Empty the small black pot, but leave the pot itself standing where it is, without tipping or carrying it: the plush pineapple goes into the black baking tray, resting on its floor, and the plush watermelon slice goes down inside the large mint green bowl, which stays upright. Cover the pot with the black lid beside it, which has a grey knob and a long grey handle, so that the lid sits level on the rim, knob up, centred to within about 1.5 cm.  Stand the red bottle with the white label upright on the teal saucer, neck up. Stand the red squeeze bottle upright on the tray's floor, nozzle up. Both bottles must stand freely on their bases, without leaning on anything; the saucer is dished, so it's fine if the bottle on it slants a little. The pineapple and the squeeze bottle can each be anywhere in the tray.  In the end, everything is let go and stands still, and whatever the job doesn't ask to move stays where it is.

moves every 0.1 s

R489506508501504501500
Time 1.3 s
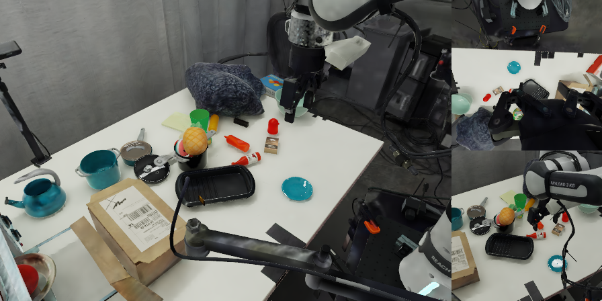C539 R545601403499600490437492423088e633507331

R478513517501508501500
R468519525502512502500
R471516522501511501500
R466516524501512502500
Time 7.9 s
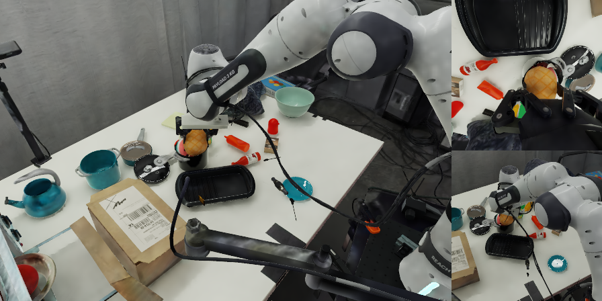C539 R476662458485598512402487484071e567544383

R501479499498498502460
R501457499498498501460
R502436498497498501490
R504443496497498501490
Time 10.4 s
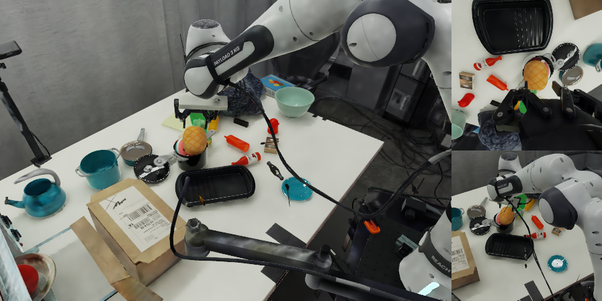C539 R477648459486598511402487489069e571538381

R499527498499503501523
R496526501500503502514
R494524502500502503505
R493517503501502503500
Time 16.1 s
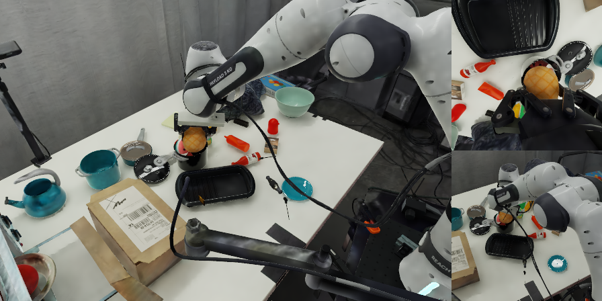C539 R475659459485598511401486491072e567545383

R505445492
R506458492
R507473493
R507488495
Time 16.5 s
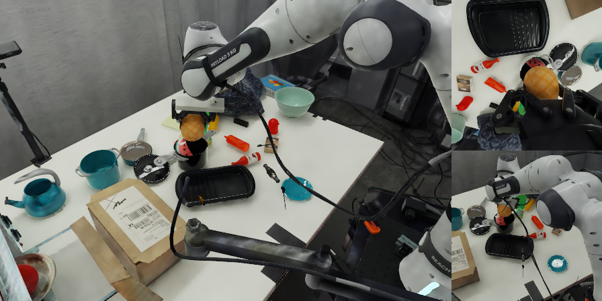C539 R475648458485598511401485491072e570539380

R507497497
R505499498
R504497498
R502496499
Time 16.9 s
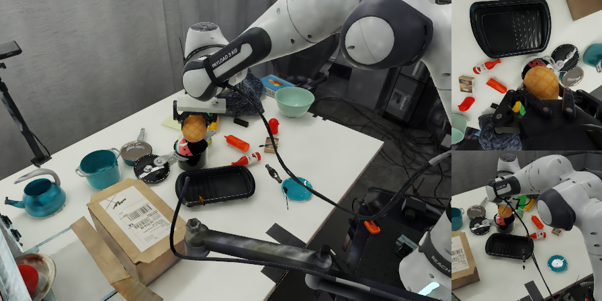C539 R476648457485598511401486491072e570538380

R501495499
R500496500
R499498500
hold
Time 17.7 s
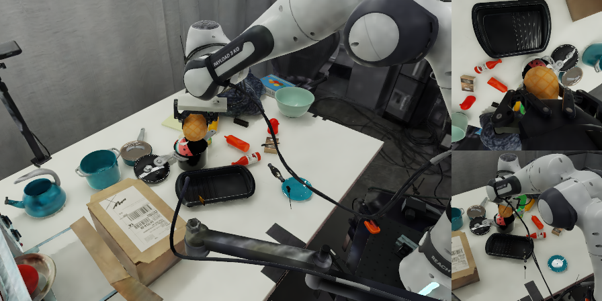C539 R477647457485598511401486491072e571537379

hold
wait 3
R501504488500508500490
R503506475500517500490
R506508463500523500490
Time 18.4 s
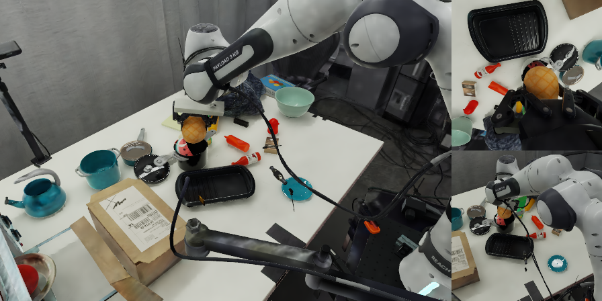C539 R476649454486598513401486500072e570536377

R509506455500526500490
R512504453500528500490
R515502454500528500490
R516501455500529500490
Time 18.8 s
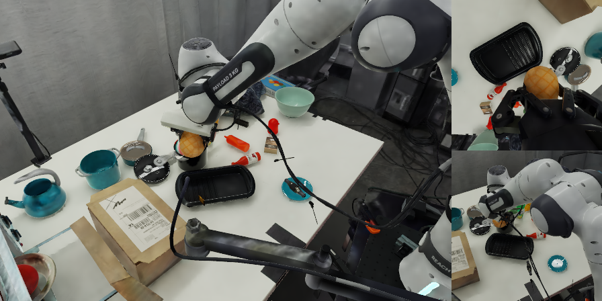C539 R476652440490598516405486527072e568533369

R516502456500529500490
R516505459500527500490
R515509461500525500490
R513521471500520500490
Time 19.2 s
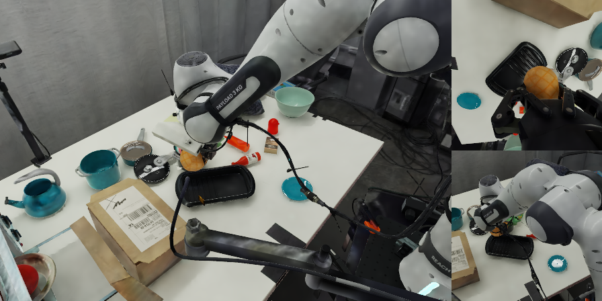C539 R479655428494598518415486551072e567530362

R511531480500515500490
R508526490500509500490
R505530499500505500490
R502530504
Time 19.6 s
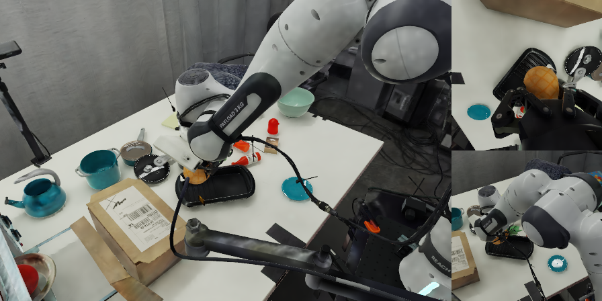C539 R481663423496598518421486559072e565531359

R500531505
R499530504
R498524504
R497520503
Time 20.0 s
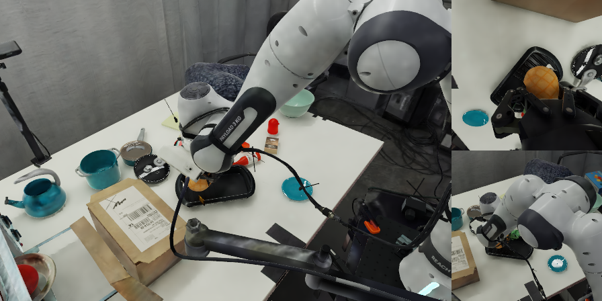C539 R482670423497598519421486559072e562535360

R496516503
R495514503
R494513503
R494513503
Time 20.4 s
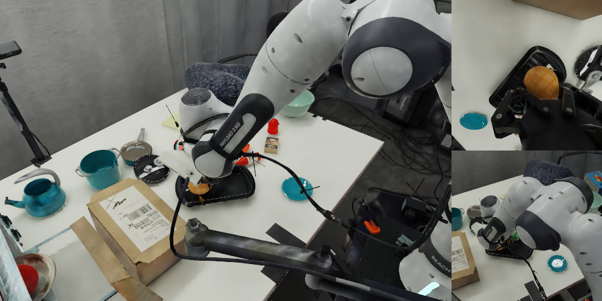C539 R483673423497598520421486559072e561537361

R493514503
R493513503
R493510503
R492507503
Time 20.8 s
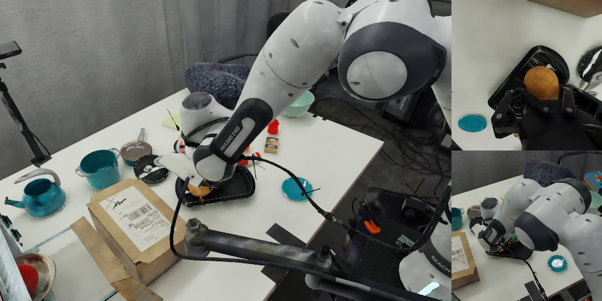C539 R483676423497598520420486559072e560538361

R492505503
R491504503
R492504503
R493504502
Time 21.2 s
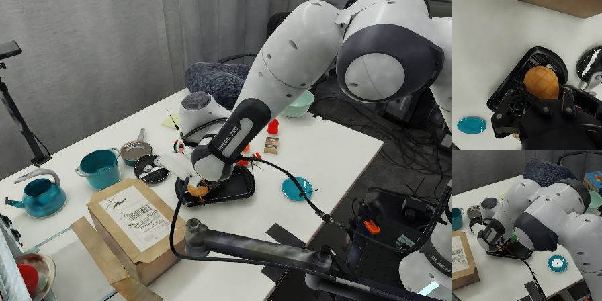C539 R482676423496598520421485560072e559539361

R496504502
R498503501
hold
hold
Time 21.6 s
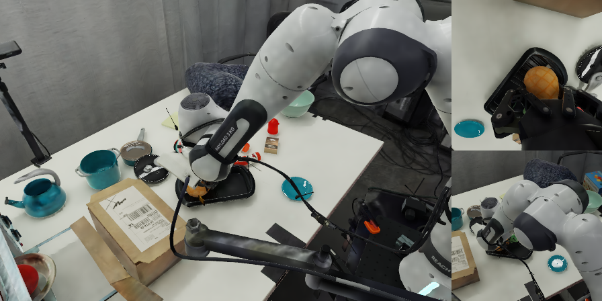C539 R481677424496598519422485561072e559540362

R502498499
R502498499
R502499499
R502499499
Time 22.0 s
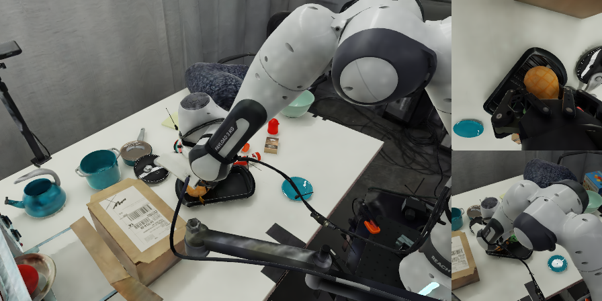C539 R481677424496598519421485560072e559540362

R502499499
R502499499
R502499499
R502499499
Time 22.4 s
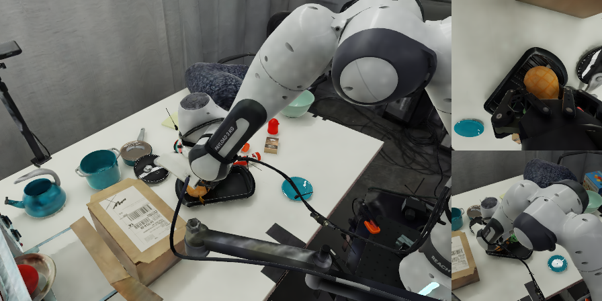C539 R481677424496598518421486560072e559540362

R501498499500500499517
R501498499500500499517
R501498499500500500517
R500498500501500500510
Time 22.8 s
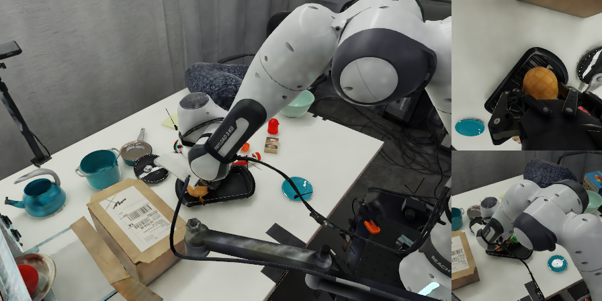C539 R481677424497598518421486560087e559540362

R500498500
R500498500
R500499500
R501499499
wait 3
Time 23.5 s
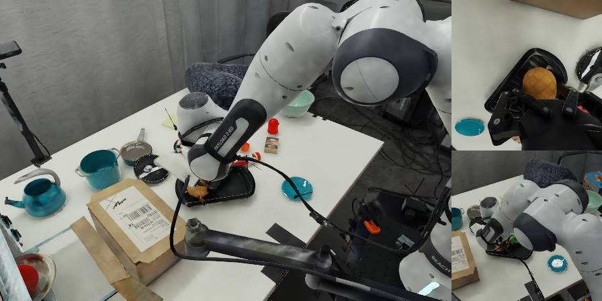C539 R481677424497598518421486560088e559540362

R502500501
R502500501
R502501500
hold
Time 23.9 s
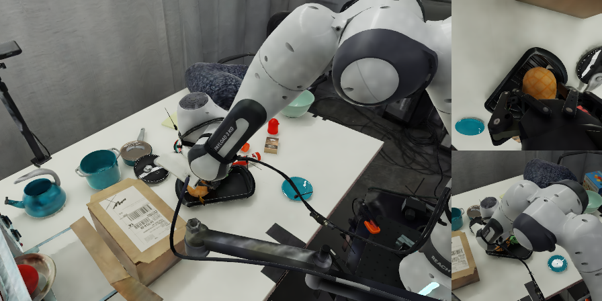C539 R481677424497598519421486560088e558540361

hold
hold
hold
hold
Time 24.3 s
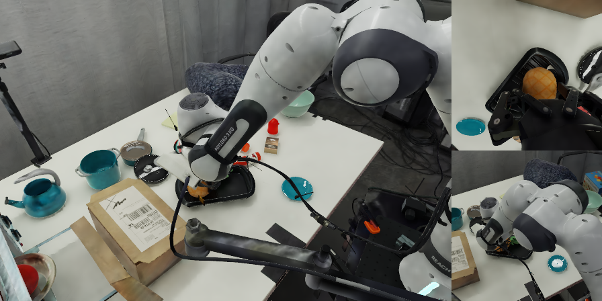C539 R481677423497598519421486560088e559539361

hold
R500477497
R501454493
R500443493500494500500
R502440493499488498500
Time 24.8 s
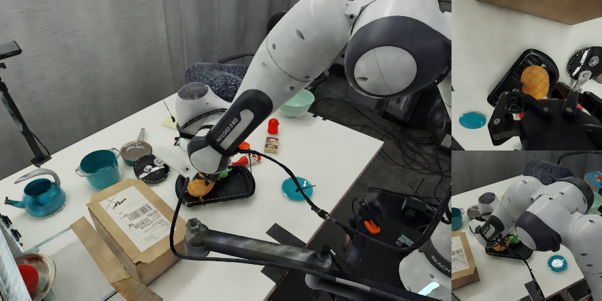C539 R479667423495598520420483558088e562535359

R503448497498481496500
R503458502498476495500
R501469508497473494500
R499477514497472494500
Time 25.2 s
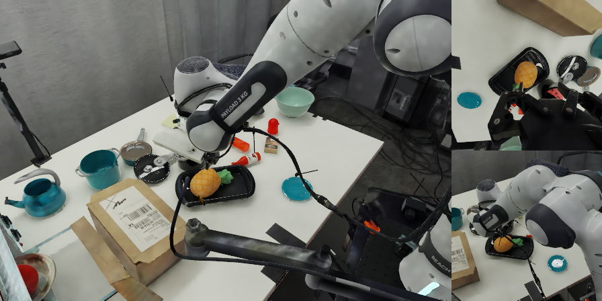C539 R479653424493598519410486540088e569528359

R496485522497471494477
R493489529498471495477
R490494534498471495479
R489498537497471495489
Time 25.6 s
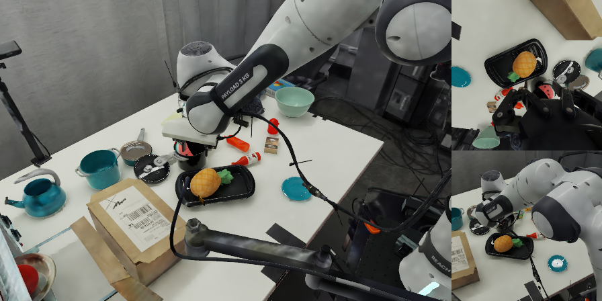C539 R479649431492598517402490514065e571528363

R487502539497470495500
R485505540497470495500
R483507540497471495500
R482507540496471495500
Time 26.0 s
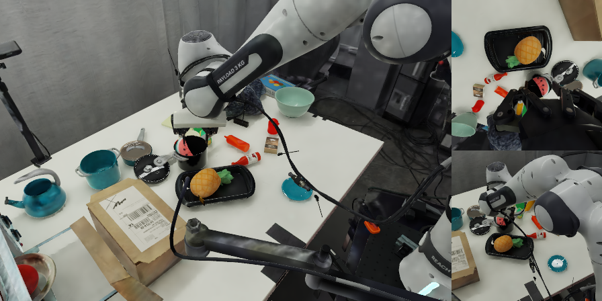C539 R479647441492599515401494487064e571531370

R481507539496471495500
R481507539496471496500
R483508530496479497500
R483513526496479498500
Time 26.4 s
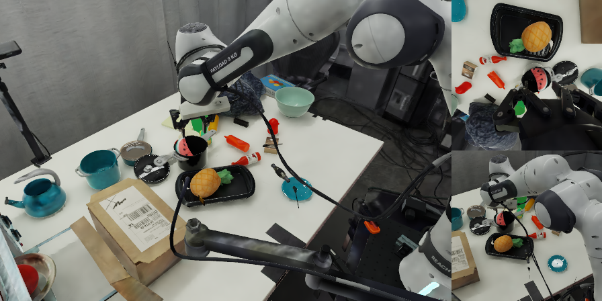C539 R477647451493599512407498463064e569536376

R483516521496480498500
R483517518496481498500
R484518516497483498500
R486518514497486498500
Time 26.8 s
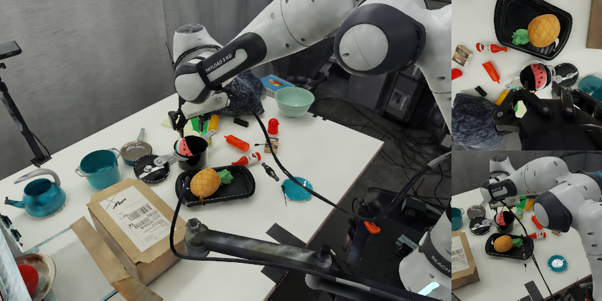C539 R474650454493599510414499449064e567541380

R487517512497488498500
R489516510497489498500
R489515510497489499500
R490515510497490499500
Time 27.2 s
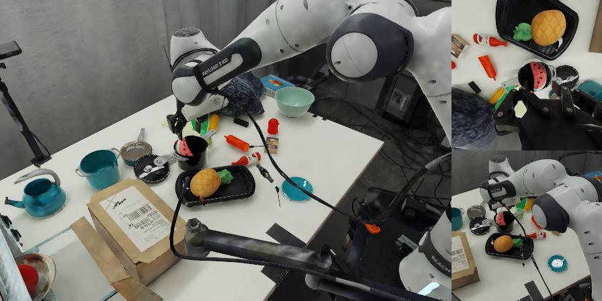C539 R472653455494599509419500441064e566545382

R491514510497491499500
R493511509497493499500
R494509508497495499500
R495507507498496500500
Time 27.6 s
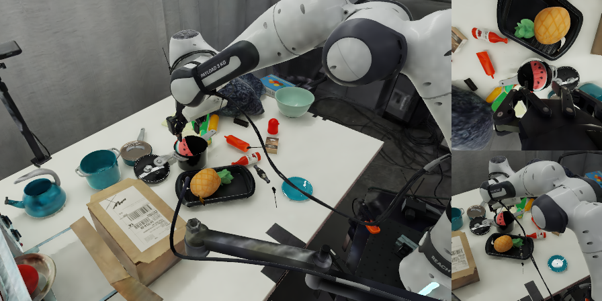C539 R471654456494599508422501438064e565547383

R495506506498497500500
R495506506498497500500
R495506506498497500500
R495505506
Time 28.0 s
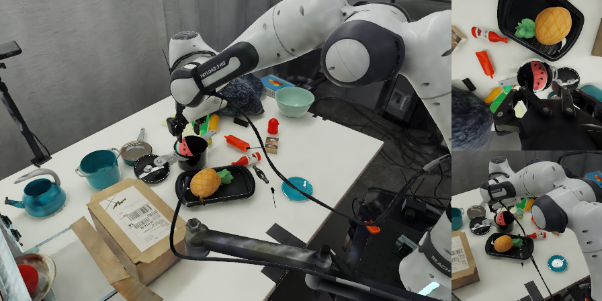C539 R471656456494600507423500436064e565549384

R495502506
R495498505
R496496502
R498496500
